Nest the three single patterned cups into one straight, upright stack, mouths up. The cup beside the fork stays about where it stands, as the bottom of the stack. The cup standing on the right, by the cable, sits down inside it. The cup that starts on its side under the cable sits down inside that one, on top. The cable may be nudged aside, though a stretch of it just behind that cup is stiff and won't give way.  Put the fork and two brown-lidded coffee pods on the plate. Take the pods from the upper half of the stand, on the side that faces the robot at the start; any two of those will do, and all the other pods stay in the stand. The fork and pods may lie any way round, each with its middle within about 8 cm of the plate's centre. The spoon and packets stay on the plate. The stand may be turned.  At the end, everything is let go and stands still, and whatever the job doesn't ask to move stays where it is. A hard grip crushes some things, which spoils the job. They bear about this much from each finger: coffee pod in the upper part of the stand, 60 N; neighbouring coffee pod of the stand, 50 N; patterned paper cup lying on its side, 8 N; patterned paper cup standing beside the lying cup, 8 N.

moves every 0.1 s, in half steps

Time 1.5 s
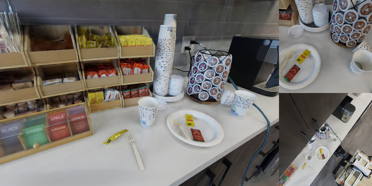C528 R608542346469567567591500542073

R510510526508502494460
R522520552519504489460
R543548584526508479469
R563580603529514471491
R571596606524516467510
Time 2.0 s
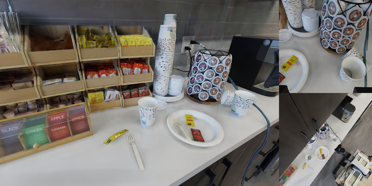C528 R613549356477561576592490537032

R568598603524514467500
R554578579519510474500
R544560557515508480500
R527532534509506487500
R515518522507504490500
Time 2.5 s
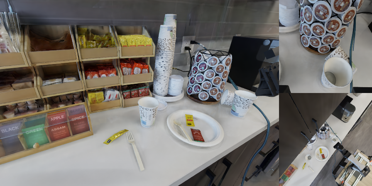C528 R621560368488557581592476530030

R510516511503502492500
R511522504499502494500
R508526498495502494500
R509530496495502494500
R509528496493500494500
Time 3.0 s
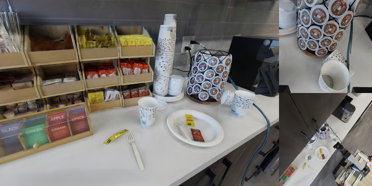C528 R622561369490555583592473529030

R506522495494500496500
R504510498
hold
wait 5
R494504520
R487506543
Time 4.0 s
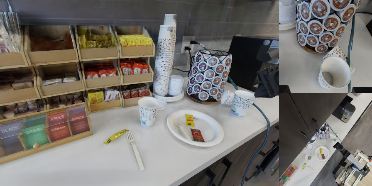C528 R622564369491558581591473530030

R479506578
R470492606505500502500
R470492606511498504500
R471500595513498505500
R482516566513498505500
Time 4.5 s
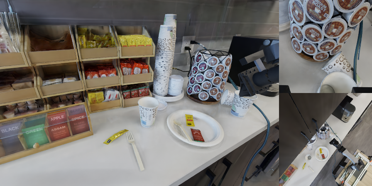C528 R619572384493561579591472530030

R486524546511498506500
R491518533511498506500
R496516524511496504500
R496510515508496503500
R495504513506496504500
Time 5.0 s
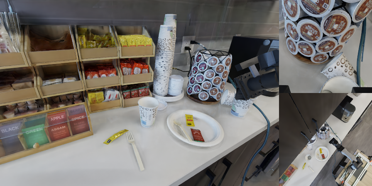C528 R620577388493559580592472529030

R490496511506496504500
R490492511506496504500
R489496510503496503500
R490498507
R492498506
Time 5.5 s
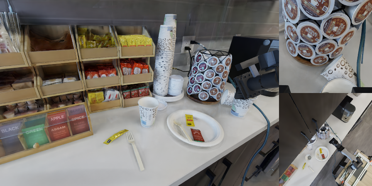C528 R620577388492558581592472529030

R494498505
R495496504
R497496503
R497494503
R499494503
R499494503
R499496503
R499496503
R499496503
R499496503
R499496503
